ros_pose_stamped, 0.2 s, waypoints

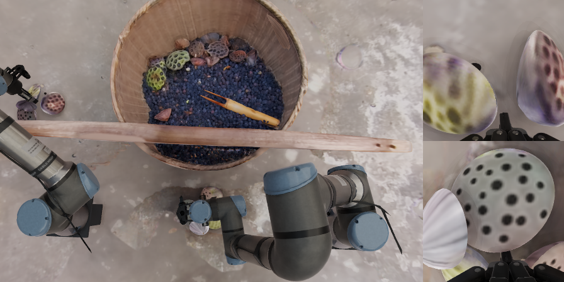R 38 -2 53, 0 0 -100, 99 14 0, 0. L 527 861 53, -15 -16 -97, -55 -80 22, 0. Camera 61 -68 1307, 23 4 -97, 4 -100 -3
right_pose: {position: {x: 0.0377, y: -0.0017, z: 0.0535}, orientation: {x: 0.654, y: 0.756, z: -0.001, w: 0.001}}
right_gripper: {position: 0.0000}
left_pose: {position: {x: 0.5268, y: 0.8607, z: 0.0531}, orientation: {x: 0.948, y: -0.298, z: -0.048, w: 0.101}}
left_gripper: {position: 0.0000}

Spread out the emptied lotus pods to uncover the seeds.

right_pose: {position: {x: 0.0363, y: 0.0072, z: 0.0339}, orientation: {x: 0.655, y: 0.756, z: -0.001, w: 0.001}}
right_gripper: {position: 0.0002}
left_pose: {position: {x: 0.5182, y: 0.8669, z: 0.0343}, orientation: {x: 0.946, y: -0.297, z: -0.022, w: 0.129}}
